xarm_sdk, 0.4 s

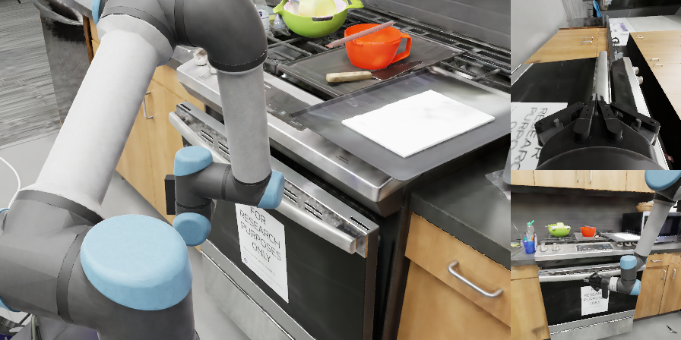R 662 293 -101, 92 38 -9, 9 3 100, 2. Camera -404 -338 649, 77 36 -52, 43 -90 0
arm.set_servo_cartesian([661.7, 293.0, -101.1, 95.4, -0.2, 112.2])
arm.set_gripper_position(15)

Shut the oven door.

arm.set_servo_cartesian([678.7, 284.6, -90.9, 94.7, 0.1, 111.8])
arm.set_gripper_position(0)
